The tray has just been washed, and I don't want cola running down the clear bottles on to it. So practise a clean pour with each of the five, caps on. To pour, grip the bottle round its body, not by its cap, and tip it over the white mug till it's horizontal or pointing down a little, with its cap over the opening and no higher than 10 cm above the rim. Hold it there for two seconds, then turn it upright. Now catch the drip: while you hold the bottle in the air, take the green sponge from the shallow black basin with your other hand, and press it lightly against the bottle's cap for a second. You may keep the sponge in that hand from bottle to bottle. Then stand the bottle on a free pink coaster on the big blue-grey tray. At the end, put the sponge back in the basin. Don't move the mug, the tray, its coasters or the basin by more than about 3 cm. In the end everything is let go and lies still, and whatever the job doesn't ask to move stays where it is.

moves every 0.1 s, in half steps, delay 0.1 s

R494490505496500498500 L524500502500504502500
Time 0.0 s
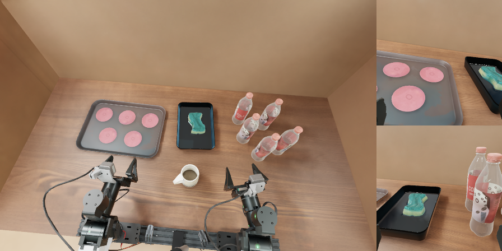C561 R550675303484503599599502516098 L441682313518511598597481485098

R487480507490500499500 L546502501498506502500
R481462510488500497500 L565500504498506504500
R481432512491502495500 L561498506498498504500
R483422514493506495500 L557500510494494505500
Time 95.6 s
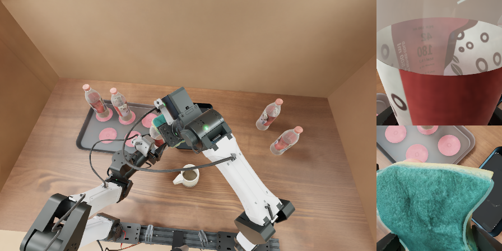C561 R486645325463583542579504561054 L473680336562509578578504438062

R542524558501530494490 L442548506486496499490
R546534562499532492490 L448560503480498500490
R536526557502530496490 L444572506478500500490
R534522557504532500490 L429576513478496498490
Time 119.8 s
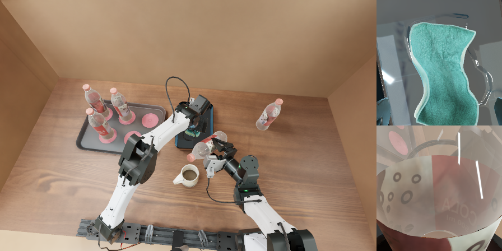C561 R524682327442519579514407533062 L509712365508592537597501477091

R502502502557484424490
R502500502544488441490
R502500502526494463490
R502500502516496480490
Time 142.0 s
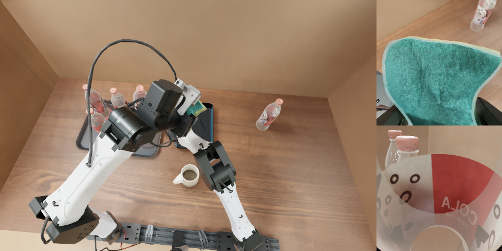C561 R448683378418507556556495583062 L502633331547569555576501435058

R525646512468518485490
R525642512468518485490
R525642512468518485490
R525642512468518485490
R525640512468518485490
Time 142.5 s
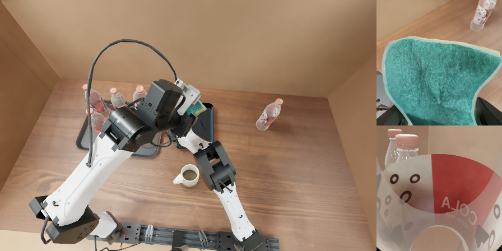C561 R448685379418508557557496582062 L502633331547569555576501435058

R523636510473516487490
R521610506477512490490
R518570500485508493490
R514538499490506497490
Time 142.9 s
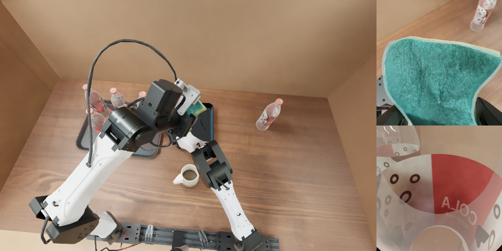C561 R450700380421517560560500580062 L502633331547569555576501435058

R514528499492506497490
R512526499492506497490
R512526497492504497490
R512526497492504497490
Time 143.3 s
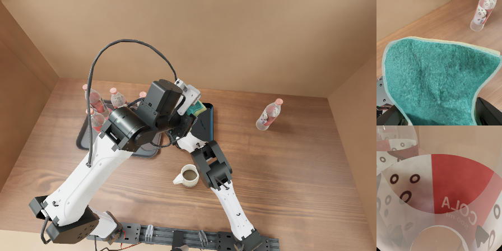C561 R450700380422517560561500579062 L502633331547569555576501435058

R510522497494504499490
R508512499
R508512499
R506512499
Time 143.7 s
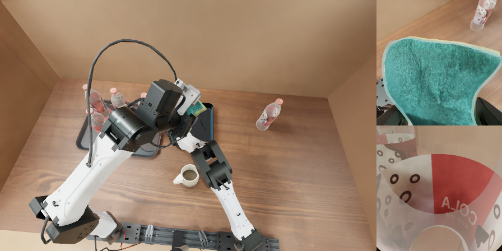C561 R451701380423518561562502578062 L502633331547569555576501435058

R506512499
R506512499
R506510499
R504510500
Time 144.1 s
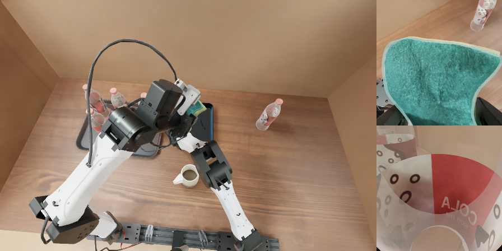C561 R451701380423518561562502578062 L502633331547569555576501435058

R504500500495500494490
R504492500493500491490
R504490498491500487490
R504492498490498483490
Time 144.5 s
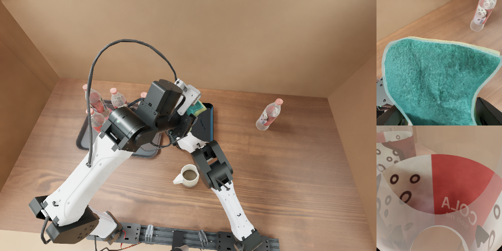C561 R452701379424524561563503578062 L502633331547569555576501435058

R500494500495498488490
R498498502
R496502504
R497506506
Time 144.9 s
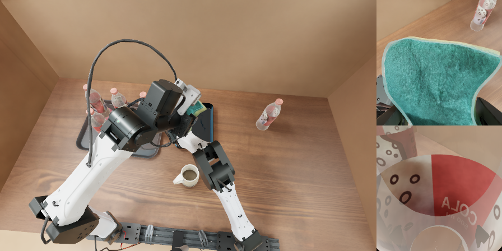C561 R452702379425529559563503578062 L502633331547569555576501435058

R496508504
R496508504
R496508504
R496508504
R496508504
R496508504
R496508504
R498508504
R498506504
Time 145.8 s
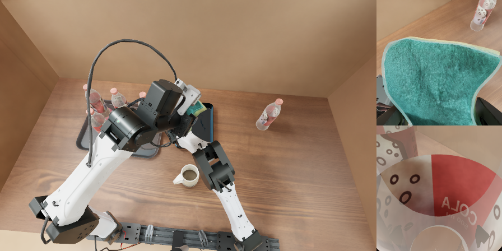C561 R452702379425530559562503578062 L502633331547569555576501435058

R498506504
R498506504
R500506502
R500506500
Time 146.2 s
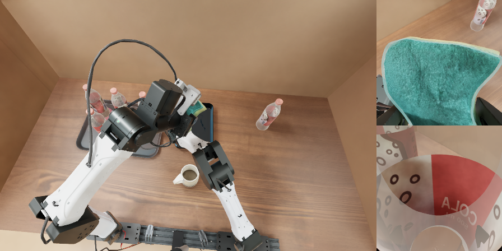C561 R451702379425529559562502578062 L502633331547569555576501435058

R502508500
R500506500
R502506500500500500537
R502506500500500500537
R500500500500500500522
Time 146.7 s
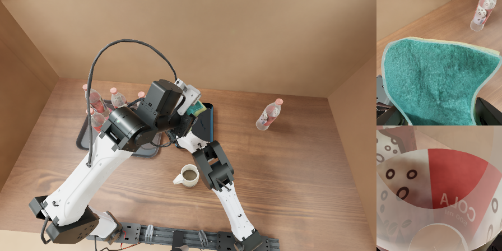C561 R452706379426532559563502578096 L502633331547569555576501435058

R500476500
R500468502504500504500
R498468500
R517464486
R535462472
